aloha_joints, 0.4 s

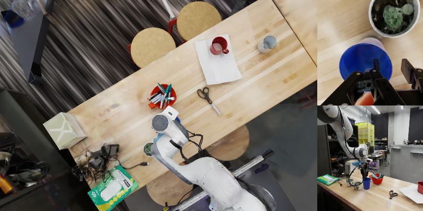R joints -7 10 12 -125 -9 132 37, 533 38 91, -7 -8 -99, 43 90 -10, 41. Camera 544 82 1439, 7 -5 -100, -55 -83 0
[-0.115, 0.178, 0.215, -2.189, -0.149, 2.307, 0.644, 0.47]

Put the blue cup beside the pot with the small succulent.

[-0.108, 0.199, 0.208, -2.198, -0.182, 2.364, 0.674, 0.46]
